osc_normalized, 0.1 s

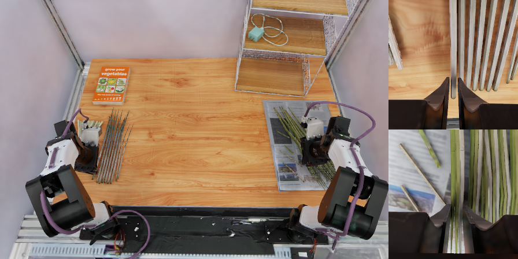R 243 -377 36, 39 12 -91, 23 -97 -3, 13. L 198 396 31, 25 -3 -97, -7 -100 1, 6. Camera -168 8 960, 50 2 -86, 2 -100 -2

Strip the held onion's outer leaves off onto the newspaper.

[0.000, 0.000, 0.000, -0.003, -0.005, 0.000, 0.74, 0.000, 0.000, 0.000, 0.000, 0.000, 0.000, 0.92]
